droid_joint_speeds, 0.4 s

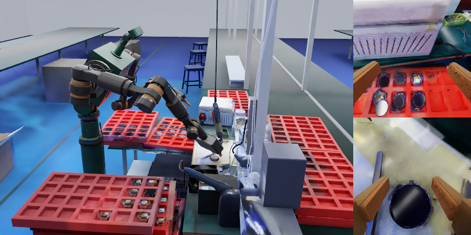R joints 24 69 132 70 -30 -2 -48, 605 -182 37, 44 45 -77, 72 -70 0, 43. L joints -104 -83 127 -151 27 79 -16, 410 366 107, 79 -14 -59, -18 -98 0, 72. Camera 564 -1775 810, -10 93 -34, 99 10 0

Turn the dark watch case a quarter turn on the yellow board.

[-0.01, 0.08, 0.25, -0.52, -0.20, 1.12, -0.60, 0.27, 0.00, 0.00, 0.00, 0.00, 0.00, 0.00, 0.00, 0.00]
